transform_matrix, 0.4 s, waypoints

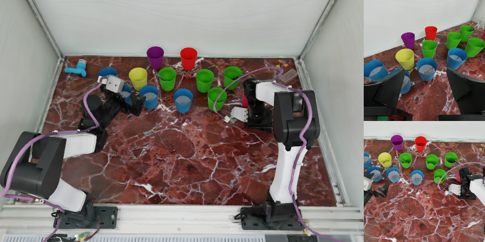R 350 -354 15, -6 -29 -95, -99 17 1, 23. L 402 170 174, 87 -49 -3, -49 -87 1, 90. Camera -170 -6 923, 52 0 -86, 1 -100 1
right matrix: -0.160 -0.985 -0.057 0.350 -0.941 0.170 -0.293 -0.354 0.298 0.006 -0.954 0.015; gripper: 0.023
left matrix: 0.034 -0.491 0.870 0.402 -0.010 -0.871 -0.491 0.170 0.999 0.008 -0.035 0.174; gripper: 0.090

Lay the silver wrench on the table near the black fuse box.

right matrix: -0.197 -0.978 0.072 0.352 -0.950 0.172 -0.259 -0.342 0.241 -0.119 -0.963 0.061; gripper: 0.024
